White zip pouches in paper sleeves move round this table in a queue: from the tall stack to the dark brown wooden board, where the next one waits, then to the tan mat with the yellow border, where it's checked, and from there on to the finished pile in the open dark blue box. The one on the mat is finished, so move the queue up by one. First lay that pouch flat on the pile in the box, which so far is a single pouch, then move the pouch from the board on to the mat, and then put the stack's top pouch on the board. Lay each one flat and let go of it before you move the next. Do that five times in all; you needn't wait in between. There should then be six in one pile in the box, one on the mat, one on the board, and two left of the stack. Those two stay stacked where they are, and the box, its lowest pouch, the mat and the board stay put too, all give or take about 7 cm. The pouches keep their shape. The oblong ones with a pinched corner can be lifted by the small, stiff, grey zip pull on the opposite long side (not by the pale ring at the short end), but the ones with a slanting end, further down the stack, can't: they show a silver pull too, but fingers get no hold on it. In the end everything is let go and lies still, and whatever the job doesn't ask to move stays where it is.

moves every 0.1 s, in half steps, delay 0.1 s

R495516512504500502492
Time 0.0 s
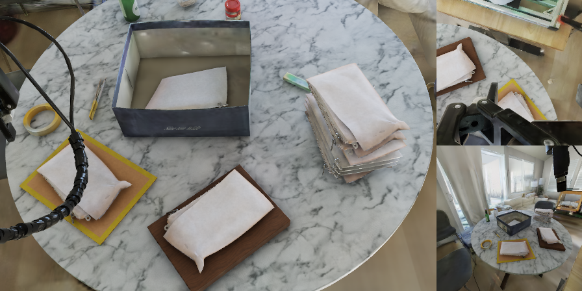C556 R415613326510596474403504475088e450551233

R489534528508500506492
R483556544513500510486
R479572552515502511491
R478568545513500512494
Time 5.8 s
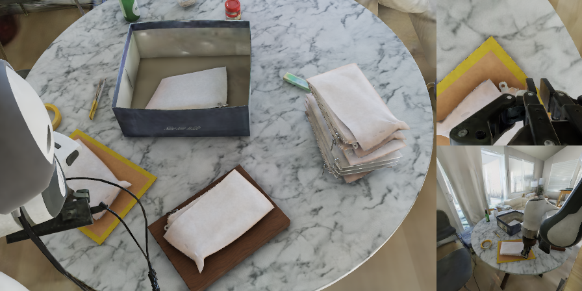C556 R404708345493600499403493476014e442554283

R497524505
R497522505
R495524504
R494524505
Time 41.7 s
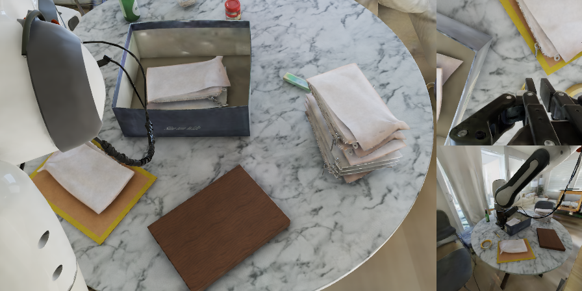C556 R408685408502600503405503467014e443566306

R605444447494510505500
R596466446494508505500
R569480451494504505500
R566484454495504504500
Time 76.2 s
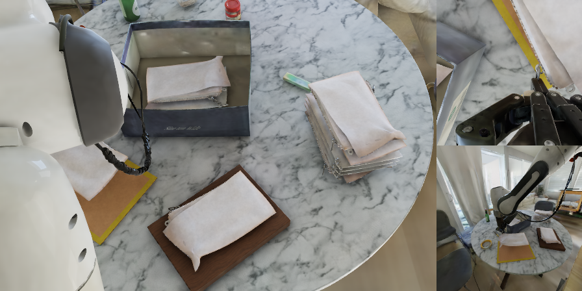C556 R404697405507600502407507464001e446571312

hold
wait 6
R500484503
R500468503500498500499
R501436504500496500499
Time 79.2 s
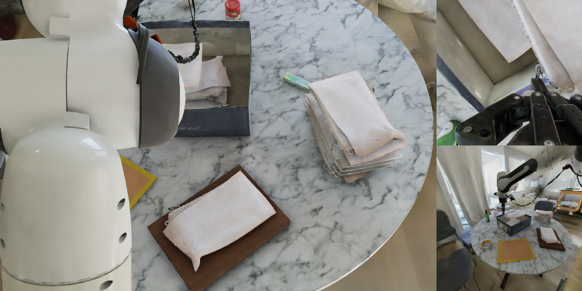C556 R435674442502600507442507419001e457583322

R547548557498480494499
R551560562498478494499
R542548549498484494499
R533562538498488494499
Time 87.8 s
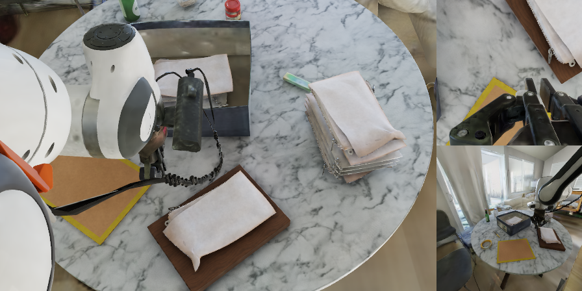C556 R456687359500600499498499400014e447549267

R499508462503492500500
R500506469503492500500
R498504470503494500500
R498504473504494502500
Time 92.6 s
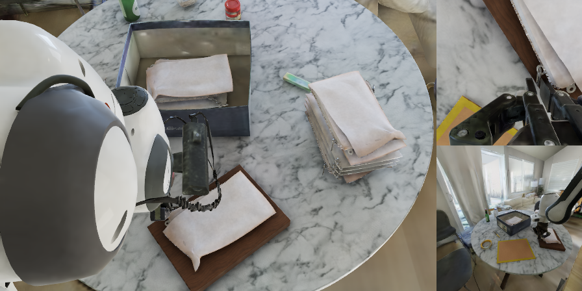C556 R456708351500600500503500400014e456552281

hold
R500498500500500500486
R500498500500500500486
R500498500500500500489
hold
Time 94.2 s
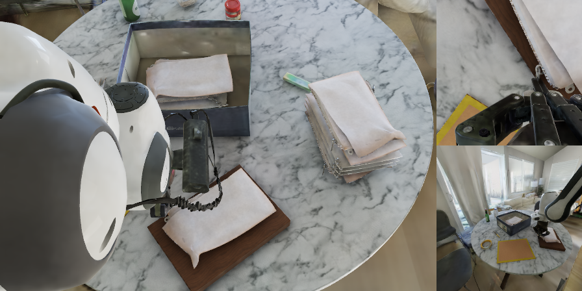C556 R456705352499600500502500400001e454551278

R496400493
R494424490
R494450490
R494478487
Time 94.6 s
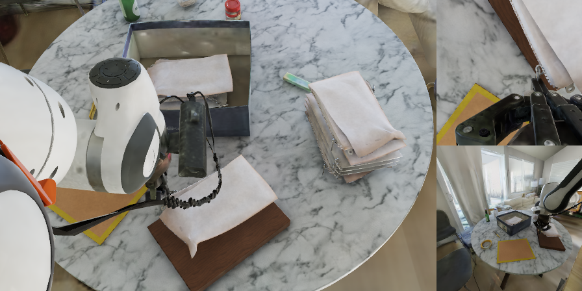C556 R456693353501600501502501400001e447549267

R495496485
R494502484
R494504484
R495502488
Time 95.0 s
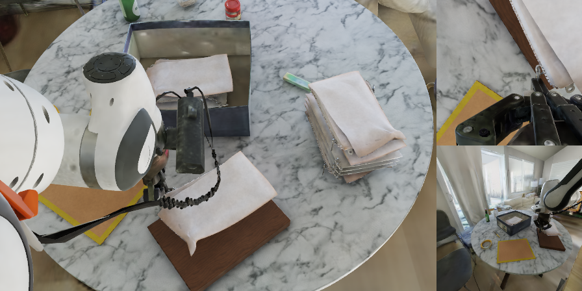C556 R456691352501600500503500400001e445549264

R496500493
R499498496
hold
hold
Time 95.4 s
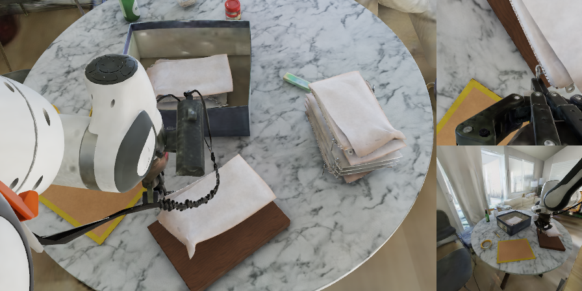C556 R456692351500600499503499400001e445549264

hold
hold
hold
hold
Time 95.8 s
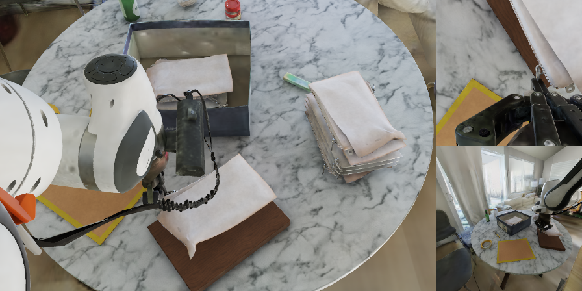C556 R456691351500600500503500400001e445549263

hold
R492494509500506500498
R483486517500510500498
R468478533500522500498
R454474550500530500498
R438474566500538500498
R431478576500544500498
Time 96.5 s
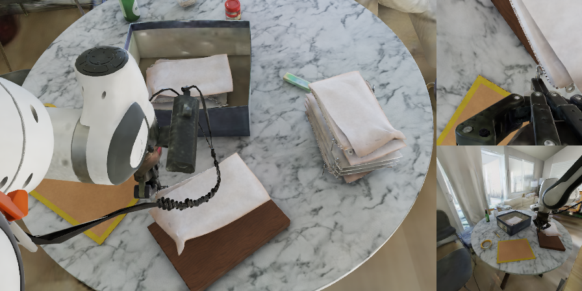C556 R452689354500600500494500400001e444549263

R441486567498538501498
R442494571497538500498
R442496576496542501498
R449500570496536501498
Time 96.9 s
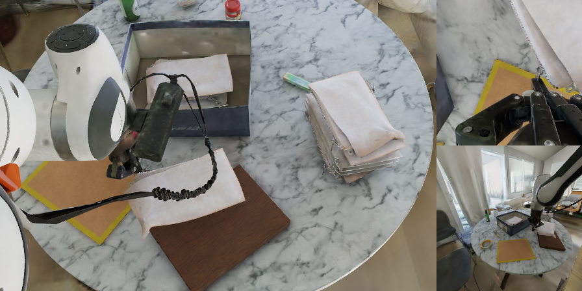C556 R443685362500600501475501403001e444549266

R443500575497538503498
R442500579497542503498
R448500571498538501498
R441500575498540501498
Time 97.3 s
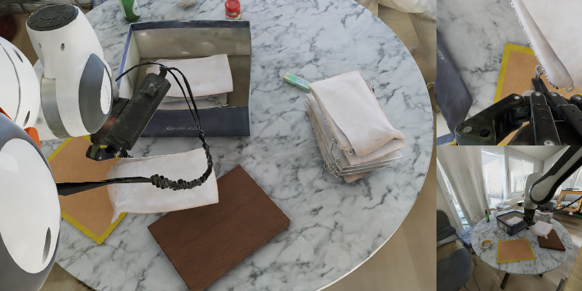C556 R435683370500600501457501410001e447550273

R436500579498542501498
R445500571497536503498
R439502576497538503498
R439502582497542503498
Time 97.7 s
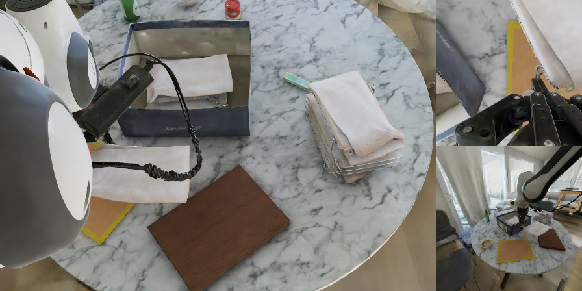C556 R427681378500600501441501419001e450552280

R446504573498538501498
R443508578498540501498
R444512582497544500498
R453514575497538500498
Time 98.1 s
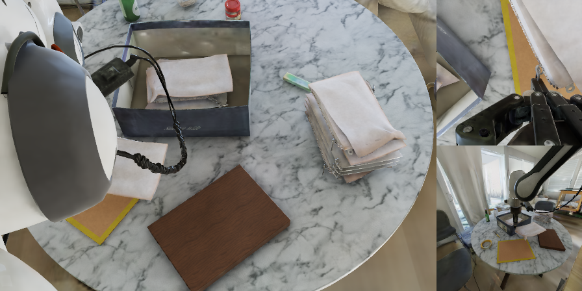C556 R418679386499600501427500431001e451555287

R449524578497540500498
R447534583498542501498
R453538577497538500498
R458560571497534500498
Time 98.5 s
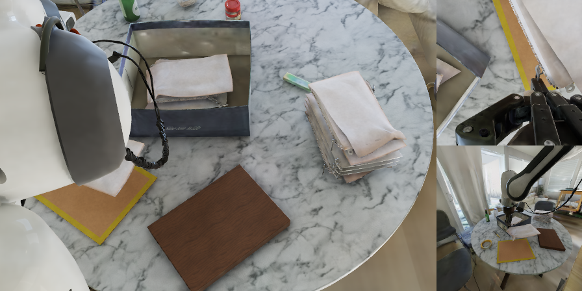C556 R410680394499600501416500446001e452559296

R465580567497532500498
R468596564499532498498
R478612554499524498498
R485616544500516500498
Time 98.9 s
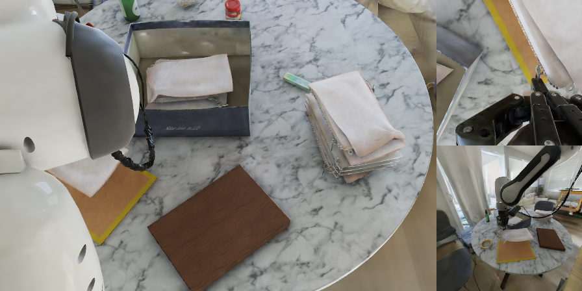C556 R405687400499600499409499458001e451565305

R492608536503510500498
R498596531503508500498
R498582528503506500498
R498570525504506499498
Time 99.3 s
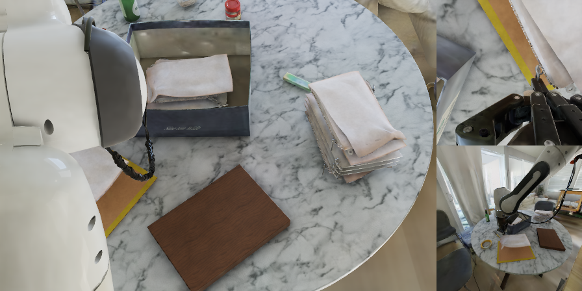C556 R404700402499600498408499462001e450572313

R497558524506504500498
R498552523506504500498
R497548521504504499498
R499548520504504499498
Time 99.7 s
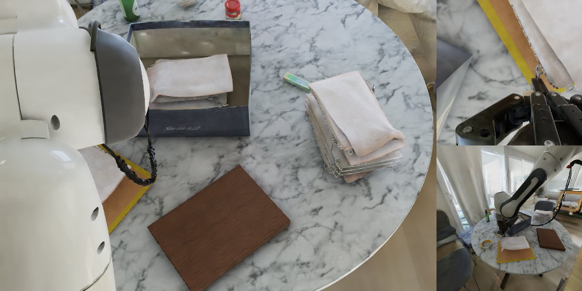C556 R403705402499600498408499462001e450574315

R499544520504504499498
R499544520503504500498
R499544520503506500498
R499544520503506500498
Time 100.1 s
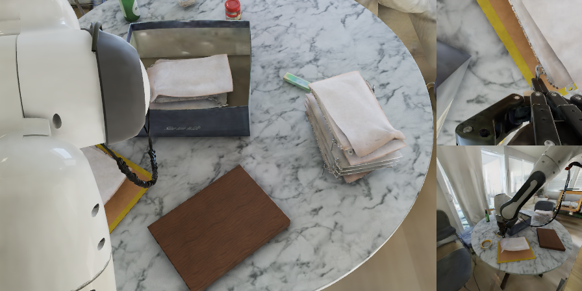C556 R403707402499600498408499462001e450576316

R499542520504504499498
R499538520504504499498
R500534518506504500498
R499530517506504500498
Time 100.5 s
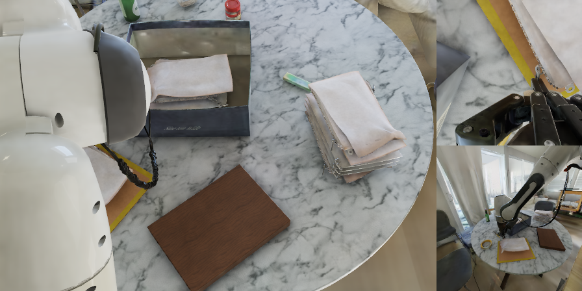C556 R403709403499600498408499462001e449577317

R499530517504504499498
R500530516
R500530516
R499526514
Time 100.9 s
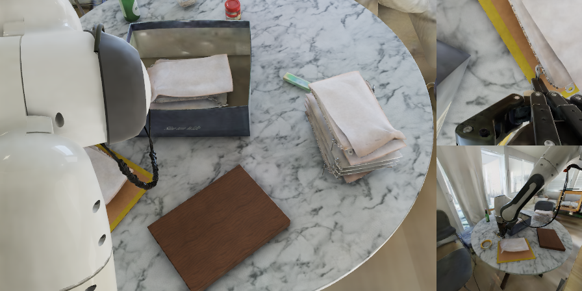C556 R403710403500600499407499462001e449577318

R498520510
R498510507
R498500504
R498494501
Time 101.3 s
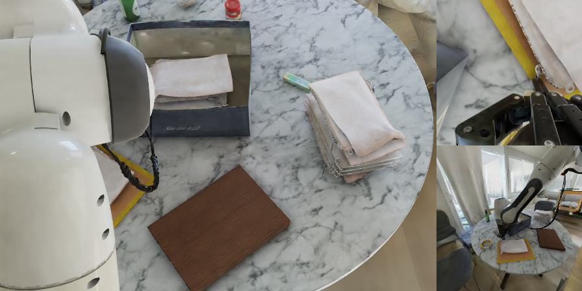C556 R403714405500600500407500464001e450580320

R500494500
R502496496
R503496495
R503498495
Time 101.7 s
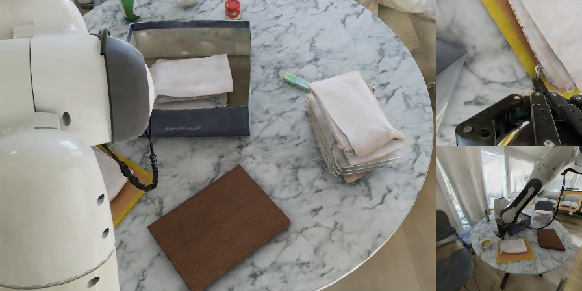C556 R403713405499600500407500464001e449580320

R503498495
R503498495
R503498495
R503498495
R503498495
R503498495
R503498495
R503498495
R503496495
R503496495
R503496497
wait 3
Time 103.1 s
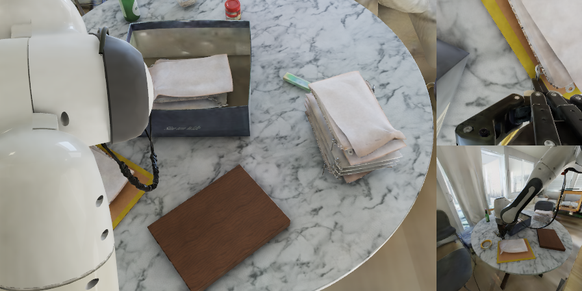C556 R403713405500600500407500463001e449579320

hold
hold
R500502500500500503514
R500502500500500503513
R498502501500500503513
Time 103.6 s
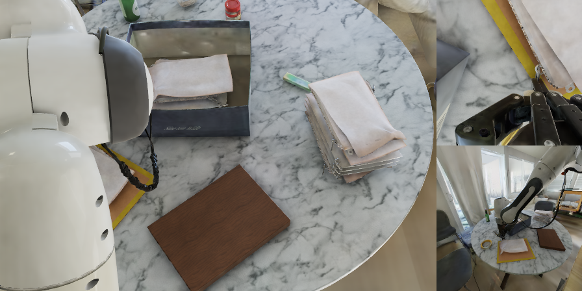C556 R403713405500600500407500464004e449579319

R498500501500500503507
hold
R496500501
R494500500
R494500500
R494500500
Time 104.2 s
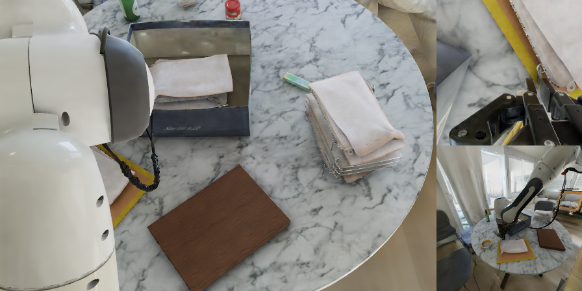C556 R404713405500600500407500464014e450579319

R494502500
R497502500
R497494503
R497486505
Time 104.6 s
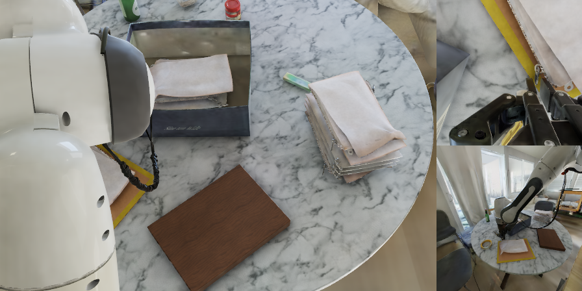C556 R403713405499600500407499464014e450579319

R498468507
R498450507
R501418504
R504392499
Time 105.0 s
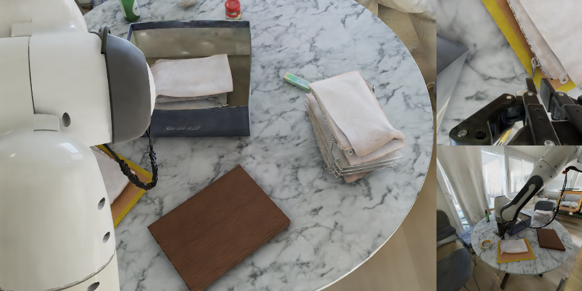C556 R402709406497600501407498464014e450577318

R518366493
R531350490498504494500
R568360478498508494500
R599378468498512494500
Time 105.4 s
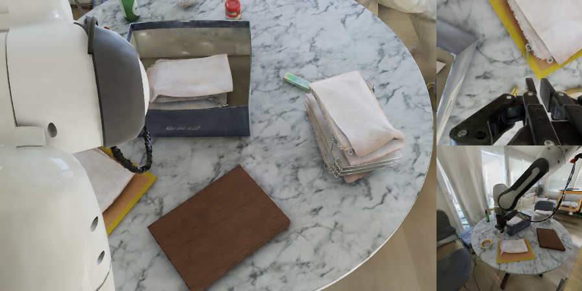C556 R403691407497600501407498464014e451570311

R614416460498514494500
R617448458497514497500
R607468458497514497500
R578480465497510497500
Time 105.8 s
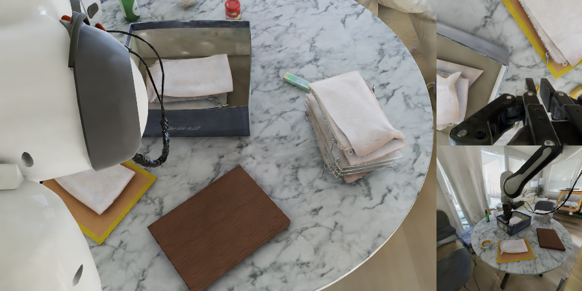C556 R419678404498600501404498471014e454562300

R575484470499510496500
R576484472500510497500
R589484471500512497500
R575484477502510499500
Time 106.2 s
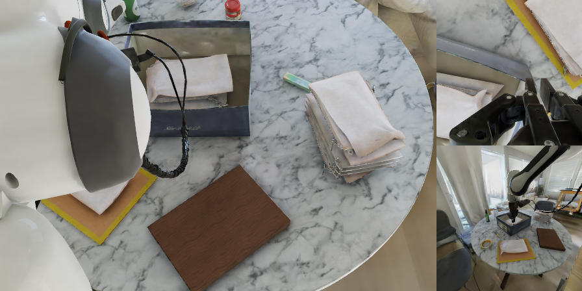C556 R430677399498600499403498476014e455558295

R578484480503510497500
R578484480503510497500
R587484478503512497500
R571486484504510499500
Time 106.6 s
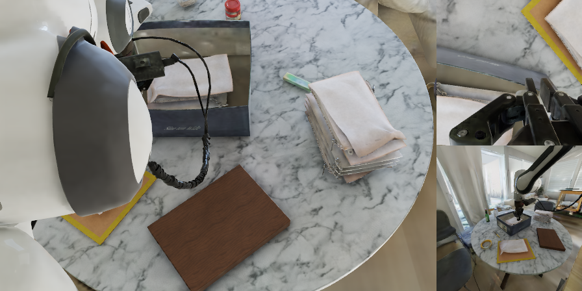C556 R443675396499600498402499481014e456556290

R574486484504510499500
R578484483504510499500
R587484481503512497500
R572484486503510497500
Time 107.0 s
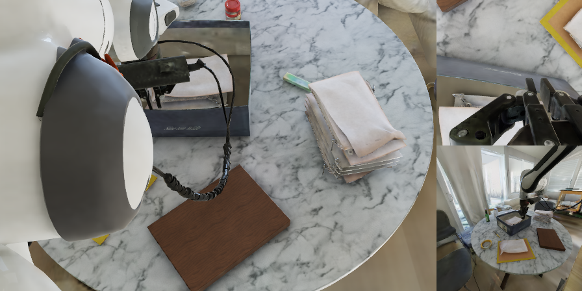C556 R454675393499600499401499487014e457555287

R574486484503510497500
R575486483503510500500
R584484481503512500500
R570486487503510500500
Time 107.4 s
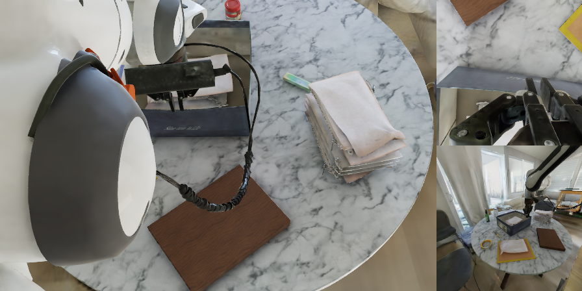C556 R466674390499600499400499493014e458554284

R573484487503510497500
R575486486503510497500
R584484481502510499500
R569486485502508499500
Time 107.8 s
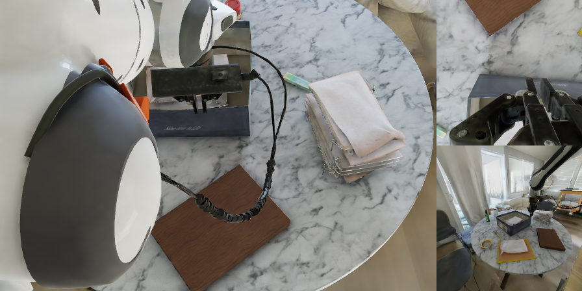C556 R478673387499600499400499498014e460553282

R574486484502510499500
R575486483502510499500
R584484481502512499500
R569484485502510499500
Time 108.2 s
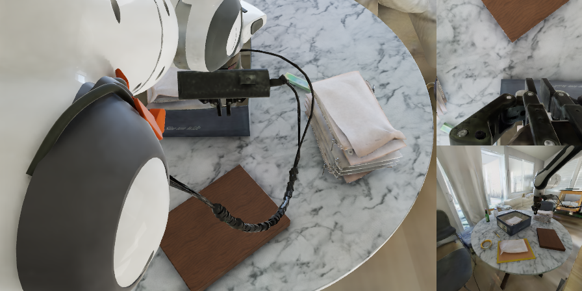C556 R490672384499600500400499504014e461553281

R572484486500510500500
R575484486500510500500
R585484485500510500500
R570484490500508500500
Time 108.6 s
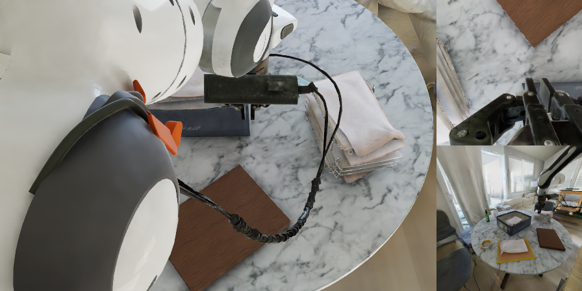C556 R501671380499600500400499509014e463553280

R574482491500510500500
R579482493500510500500
R587482491498512501500
R574486494498508501500
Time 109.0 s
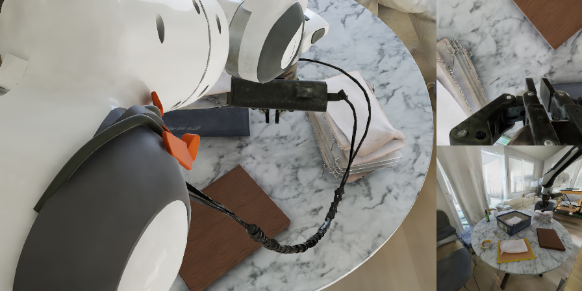C556 R512670377500600501401500515014e465553279

R577490494497510503500
R581494496496510501500
R587496497496510501500
R577498500496508501500
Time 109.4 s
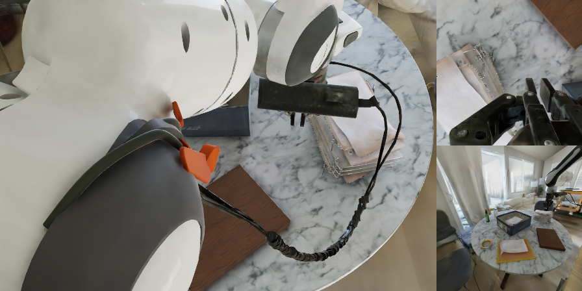C556 R524669374500600502402500520014e467553279

R569506501496508501500
R559510504496506501500
R552514505496506501500
R548512506
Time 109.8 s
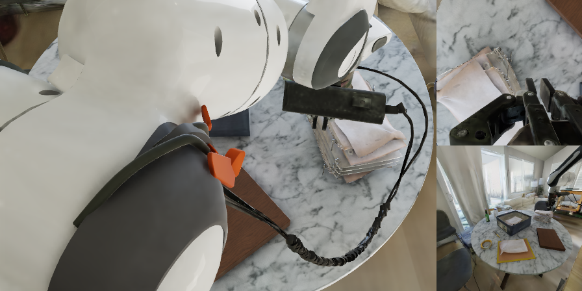C556 R533670371500600501403500525014e471554280

R543510508
R539508509497502500500
R535506510
R532506509
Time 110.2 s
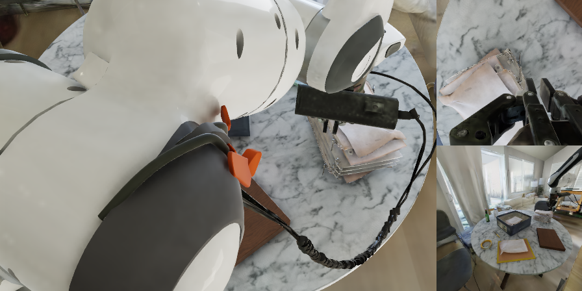C556 R537671370500600501404500526014e473555282

R532506509497502500500
R533506508
R529506509
R523504512
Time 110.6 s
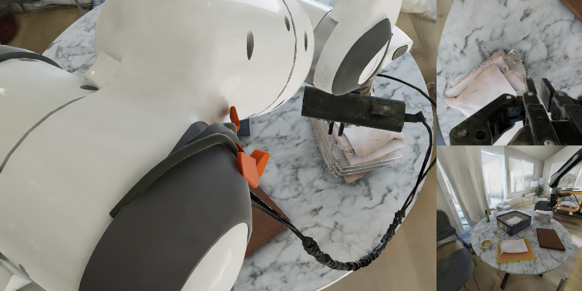C556 R539672370500600501404500528014e474556283

R519502513
R516500515
R515500514
R512500511
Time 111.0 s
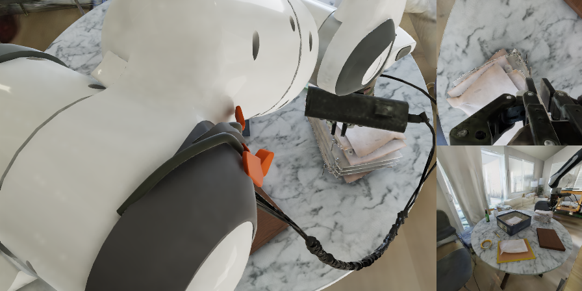C556 R541672370500600501404500528014e475556283

R508502506
R504502502
hold
hold
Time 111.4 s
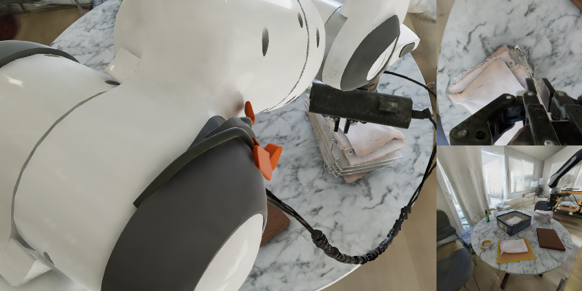C556 R542673372499600500404499528014e476557285

R500498497
R500498497
hold
hold
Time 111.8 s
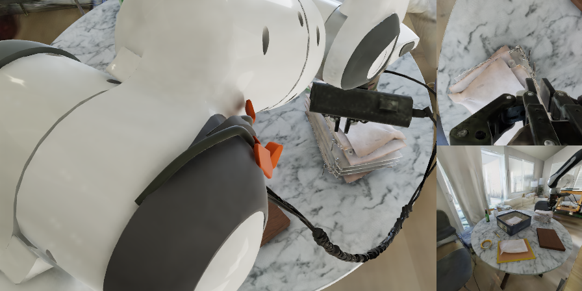C556 R542673372500600500404500527014e476558285

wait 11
R490508495500502500500
R484516490
R478538487500504500500
R477554486
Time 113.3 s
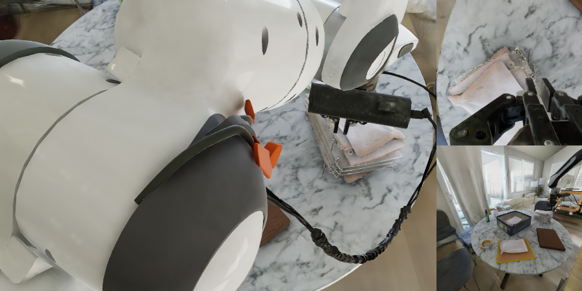C556 R541674371499600499404500528014e476558285

R484550490
R492550497
R498548501
R502544506
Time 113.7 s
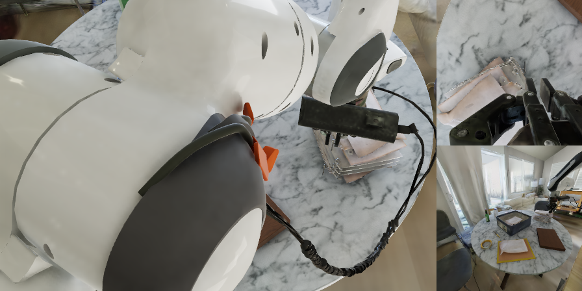C556 R538680369499600498404499529014e476558285

R504544507
R504540507
R507532508
R507528508
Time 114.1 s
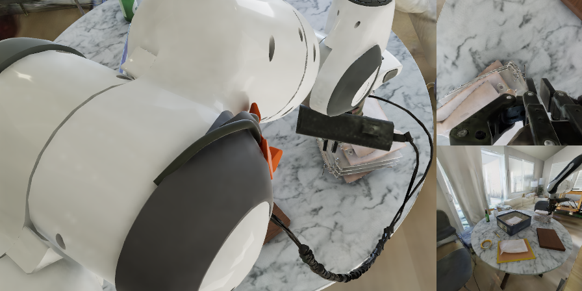C556 R538684368499600498404499529014e477559287

R507528508
R507526508
R505528509
R505528509
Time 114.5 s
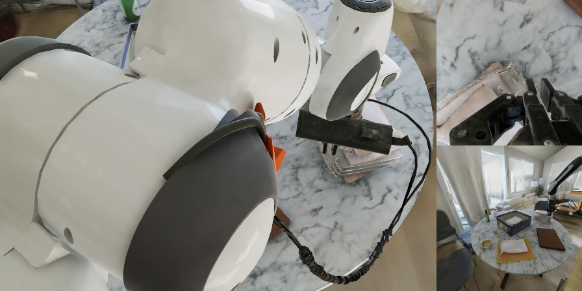C556 R538686368499600498404499529014e478559287

R507524508
R507520508
R505516506
R505514506
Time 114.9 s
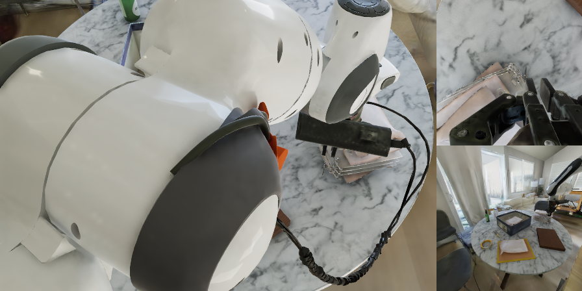C556 R538688369499600498404499529014e478560288

R505512506
R504512505
R503508503
R503504503
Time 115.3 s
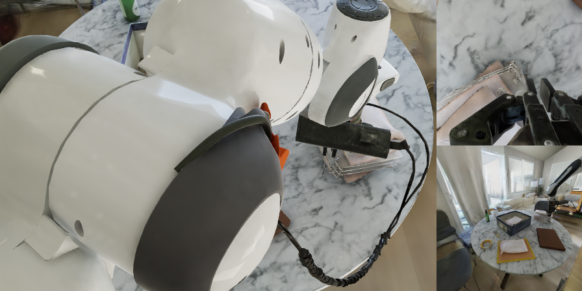C556 R538689369500600499404500529014e479560289

hold
hold
hold
hold
R500498500500500500486
